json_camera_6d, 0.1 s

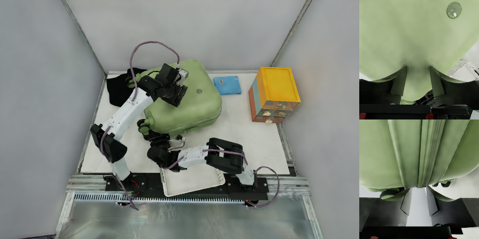R -140 73 925, -20 -72 66, 17 64 75, 33. L -26 -95 861, 34 -5 94, 83 49 -27, 55. Camera 956, -3 -49 -87
{"right": {"position": [-0.140, 0.073, 0.925], "rotation": [0.964, -0.265, 0.008, 0.169, 0.639, 0.751], "gripper": 0.033}, "left": {"position": [-0.026, -0.095, 0.861], "rotation": [0.444, -0.872, -0.208, 0.829, 0.488, -0.274], "gripper": 0.055}}

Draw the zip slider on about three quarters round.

{"right": {"position": [-0.141, 0.072, 0.924], "rotation": [0.964, -0.264, 0.010, 0.166, 0.635, 0.754], "gripper": 0.034}, "left": {"position": [-0.034, -0.072, 0.878], "rotation": [0.484, -0.869, -0.102, 0.827, 0.492, -0.271], "gripper": 0.056}}
